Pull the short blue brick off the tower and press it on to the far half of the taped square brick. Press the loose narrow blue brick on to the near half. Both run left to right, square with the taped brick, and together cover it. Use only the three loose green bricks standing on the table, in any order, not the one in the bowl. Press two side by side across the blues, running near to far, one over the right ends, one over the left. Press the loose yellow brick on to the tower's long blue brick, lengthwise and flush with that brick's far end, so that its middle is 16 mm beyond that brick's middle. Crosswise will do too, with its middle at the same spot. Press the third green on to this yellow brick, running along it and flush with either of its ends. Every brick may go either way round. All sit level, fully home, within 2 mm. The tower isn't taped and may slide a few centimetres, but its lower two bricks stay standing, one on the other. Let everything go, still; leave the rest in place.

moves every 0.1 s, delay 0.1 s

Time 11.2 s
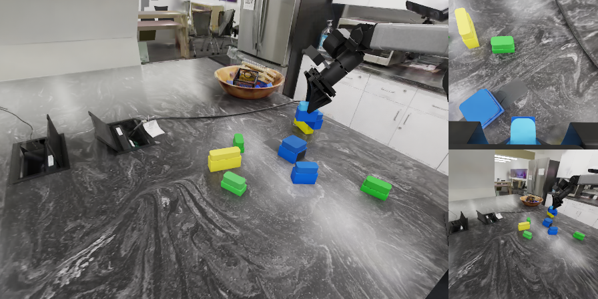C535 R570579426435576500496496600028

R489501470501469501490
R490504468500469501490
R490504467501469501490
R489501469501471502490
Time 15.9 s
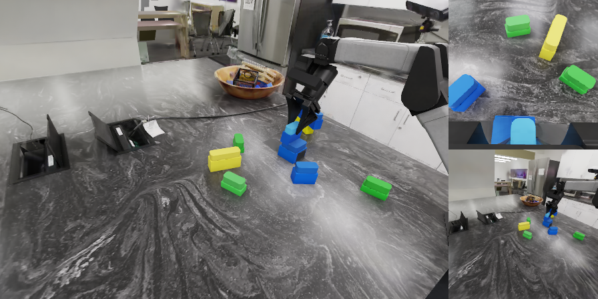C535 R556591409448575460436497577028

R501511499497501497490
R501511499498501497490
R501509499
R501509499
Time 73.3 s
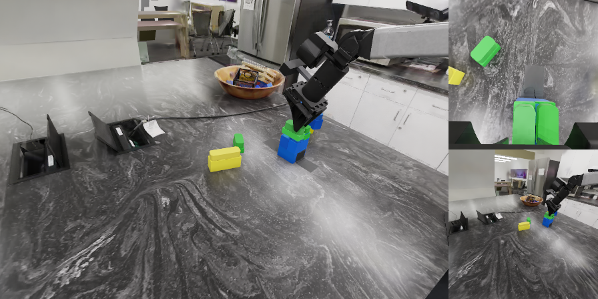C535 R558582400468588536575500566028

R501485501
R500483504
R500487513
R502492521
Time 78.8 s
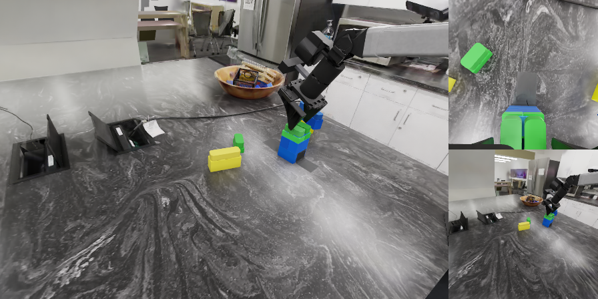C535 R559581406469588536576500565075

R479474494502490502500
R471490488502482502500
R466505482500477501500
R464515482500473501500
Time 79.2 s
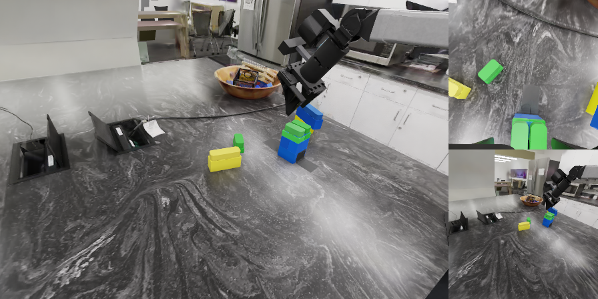C535 R552571405460584538568499573075

R462517486501472503500
R460519491501472505500
R460521491501471505500
R461524491501471505500
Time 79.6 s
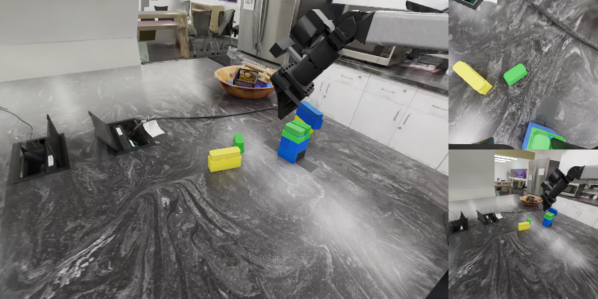C535 R544571402450581530551499586075

R461525489500470505500
R461524489500469506500
R461525488500469507500
R461524489500469508500
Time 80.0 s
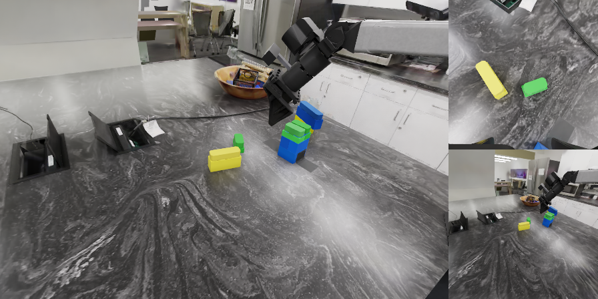C535 R535576399439578515523500597075

R459521488500469509500
R458521488499469510500
R460521487499471509500
R469520489498477507500
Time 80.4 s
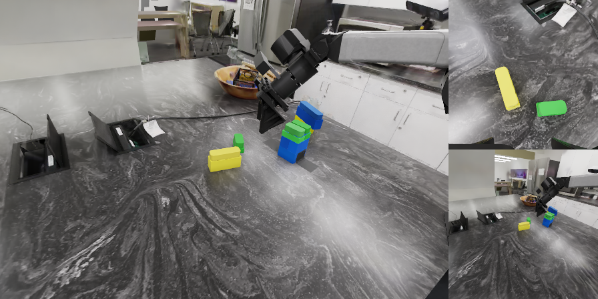C535 R525580398431573498497500600075

R474521489498480506500
R478520489498483505500
R479520490498485504500
R481520491497487503500
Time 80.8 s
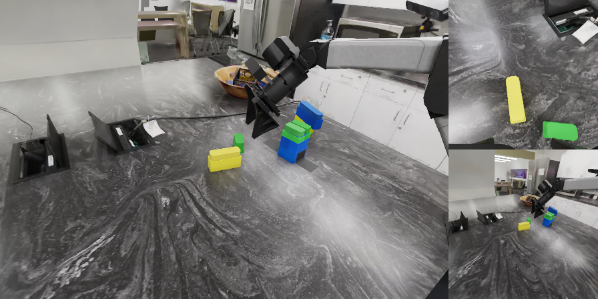C535 R520583396429569488482499598075

R483520492497489502500
R487521492497491501500
R490522492496492500500
R490523491496492500500
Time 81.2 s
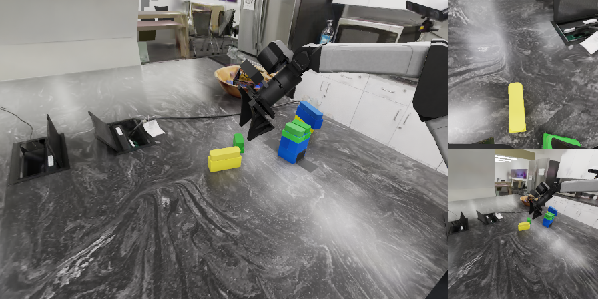C535 R517585395428567483476498597075

R489523492496492500500
R491521492496493499500
R493518492496495499500
R496516492496496499500
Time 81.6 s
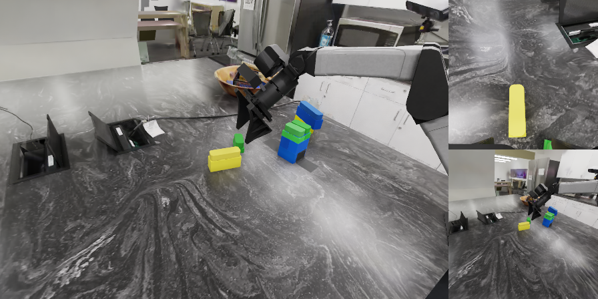C535 R515587395428566480472498596075

R497516492496496499500
R497516493496497498500
R497516493496497498500
R497516494497497498500
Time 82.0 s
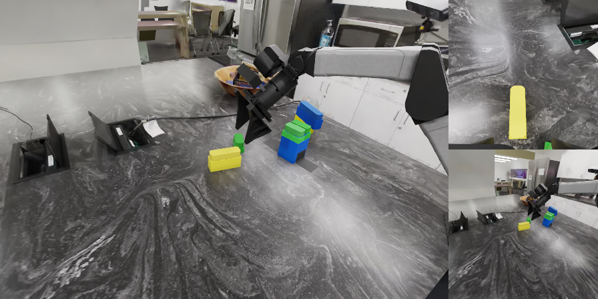C535 R514588395428566479471499596075

R499512495497498498500
R500505497
R500498500
R499495502
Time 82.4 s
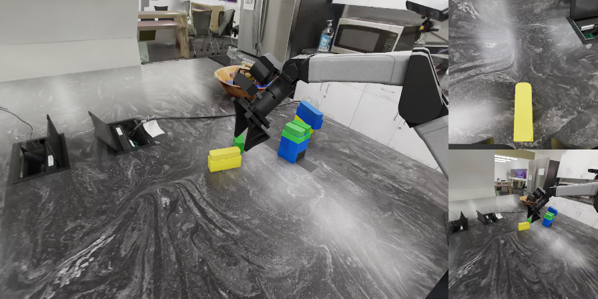C535 R514592393430567475469503595075

R499496502
hold
hold
hold
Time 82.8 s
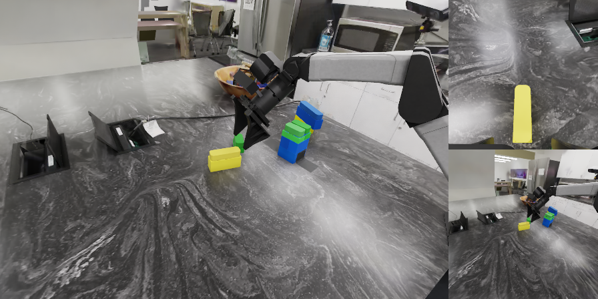C535 R514591393429566475468502595075

R494503498500500500480
R488507496500500500480
R483510494500500500492
R480514492500500500510
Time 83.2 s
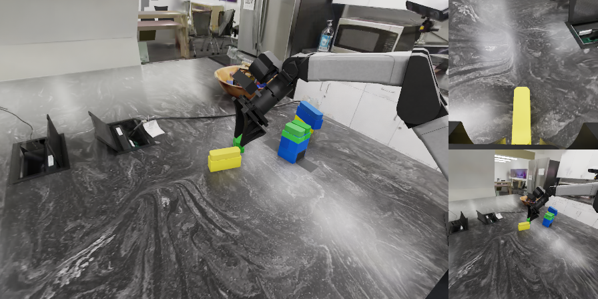C535 R512591392429566475467501595058

R482519493
R484522497
R489516502502503500500
R491517505502503500500
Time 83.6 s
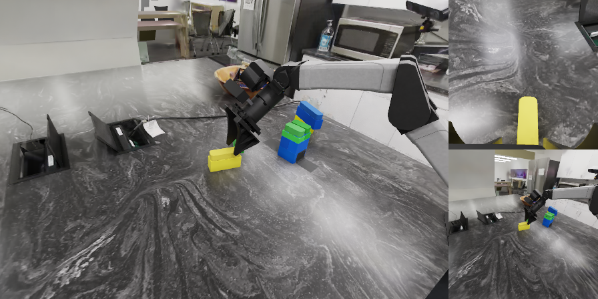C535 R507596389430566473466502594054

R492520504501503500500
R492523503501503499500
R493524501501503499500
R495520500501503498500
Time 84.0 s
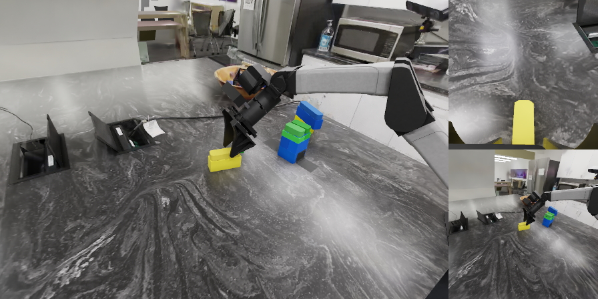C535 R505599390429565474466501594054

R496518500501503498500
R496517502
R496518503
R496520502
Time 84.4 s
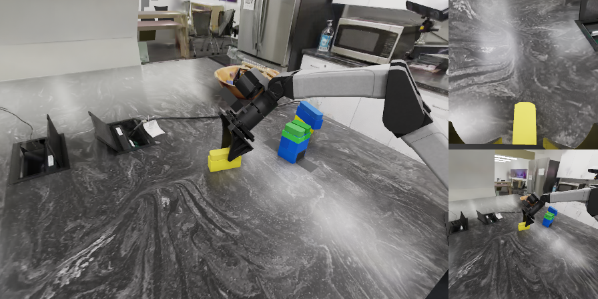C535 R504601389429565474466501594054

R497519501
R499517501
R500514501
R500512501
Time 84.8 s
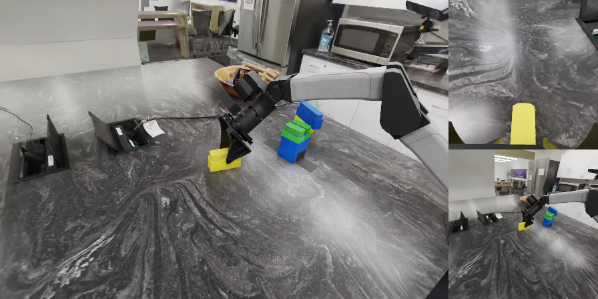C535 R503603389429565474467501594054

R500511501
R501511501
R501510501
R500507501
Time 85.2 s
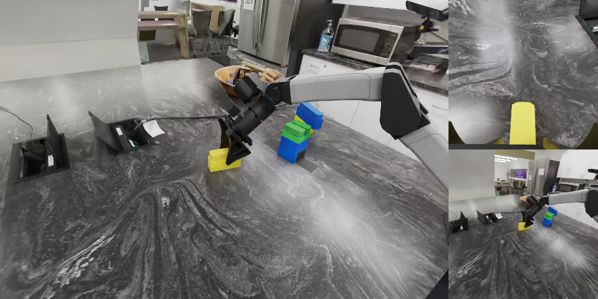C535 R503605389429566475468501595054

R499503501
hold
hold
hold
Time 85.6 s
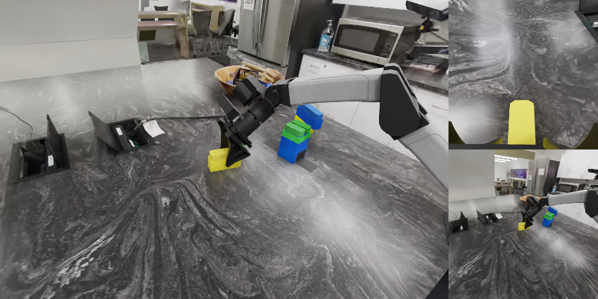C535 R503606390429567476469501595054

hold
hold
R501499500499499500460
R501499500499499500460
R500499500499499500460
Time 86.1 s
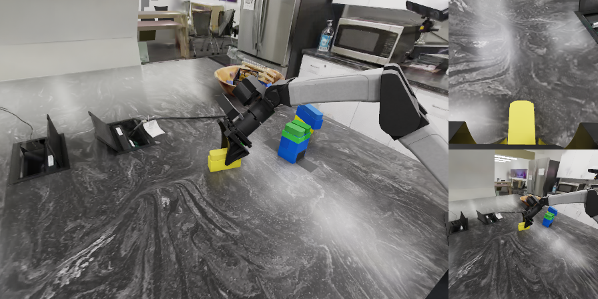C535 R503606390429566476469501595028

R501499500499499500473
R501499500499499500473
R501499500499500500473
R501488499
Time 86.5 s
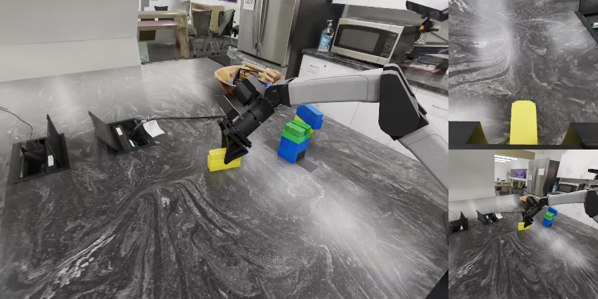C535 R503606390429566476469501595028

R501478499
R506463504500505500490
R512450510500510501490
R522444517500518501490
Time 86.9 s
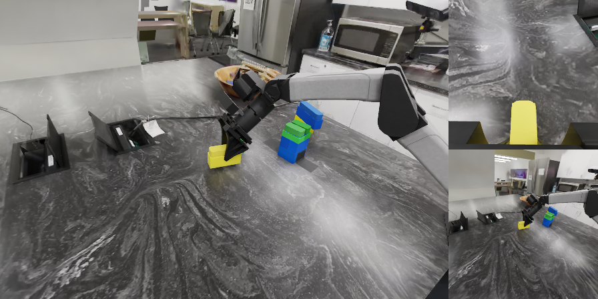C535 R503603389430567476470503595028

R530431525502524502490
R524436525503520504490
R525439531505522505490
R528450531504524504490
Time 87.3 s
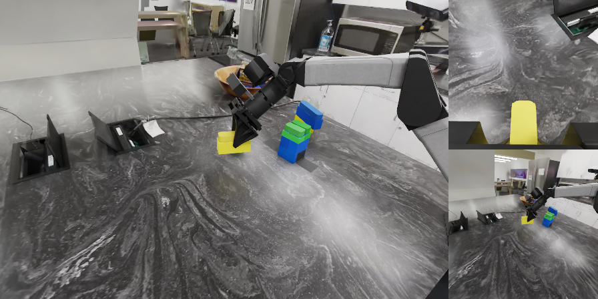C535 R510588394427567488487504599028

R533460532502527502490
R535460535503529502490
R524462530505523504490
R524461530505523505490
